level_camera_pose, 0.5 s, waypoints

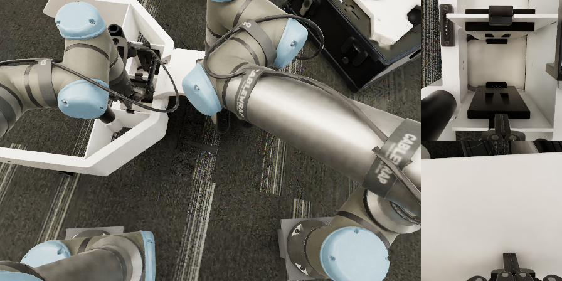R 34 607 374, 0 100 0, 99 0 -12, 0. L -227 653 329, 0 100 0, 99 0 -12, 0. Camera 945, 2 95 32, 100 -2 0
R508652344500600500599500488000 L443663332500600500599500488000

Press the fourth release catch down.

L443665332500600500599500488000
